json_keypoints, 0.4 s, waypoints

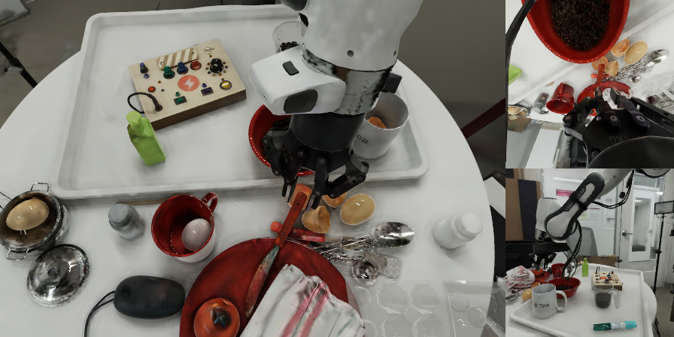R 821 32 113, 33 -12 -94, 45 89 4, 28. Camera 994 -33 546, -45 0 -89, 1 100 0
{"arm": {"points": [781.8, 46.1, 225.9, 810.1, 10.3, 112.3, 831.6, 53.1, 114.3]}}

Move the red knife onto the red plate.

{"arm": {"points": [787.9, 36.5, 150.8, 815.9, 3.7, 36.3, 837.9, 45.9, 39.5]}}
